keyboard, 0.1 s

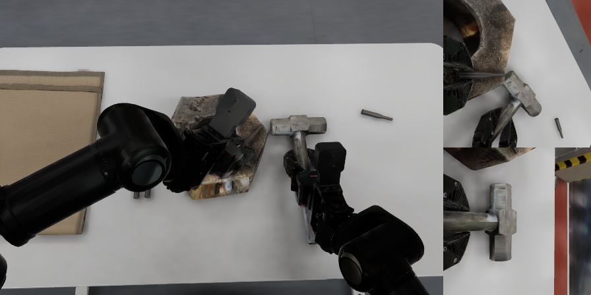R 199 851 379, -4 58 82, 100 0 5, 30. L 63 779 365, 42 77 48, 76 0 -65, 13. Camera 864, 2 91 42, 100 -2 0

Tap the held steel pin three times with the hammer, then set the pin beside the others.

R> x30 L> x13
